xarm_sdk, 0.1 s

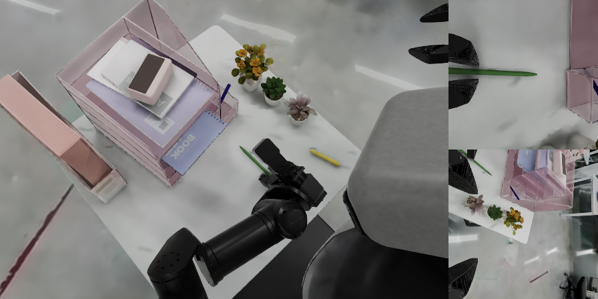R 268 -452 362, 76 30 -57, 36 -93 0, 92. L 311 -106 16, 47 -14 -87, 1 -99 17, 18. Camera 153 204 970, 29 -26 -92, -67 -74 0
right.set_servo_cartesian([268.4, -451.9, 361.7, -179.6, -54.9, 20.9])
right.set_gripper_position(850)
left.set_servo_cartesian([310.7, -106.5, 16.1, 168.9, -27.6, 6.0])
left.set_gripper_position(169)

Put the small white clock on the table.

left.set_servo_cartesian([311.6, -106.9, 39.2, 168.7, -27.7, 5.9])
left.set_gripper_position(194)
